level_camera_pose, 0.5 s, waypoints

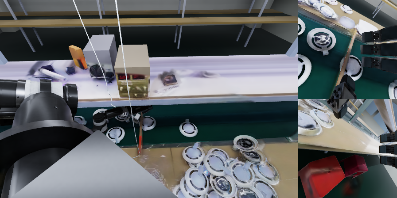R 718 744 70, 24 74 63, -87 -13 48, 114, tips -112 -40 144, -162 -174 130, -136 -196 131, -110 -215 122. L -54 747 635, -22 93 28, 41 -17 90, 45, tips -109 64 132, -111 115 133, -86 133 132, -63 152 124. Base. Head 39 43. Camera 895, 0 68 73, 100 0 0
R679686268524574563413487548114t500500500i500500500m500500500r500500500 L487687409478593528541483590045t500500500i500500500m500500500r500500500 B500500500 E500500

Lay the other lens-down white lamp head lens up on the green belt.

done
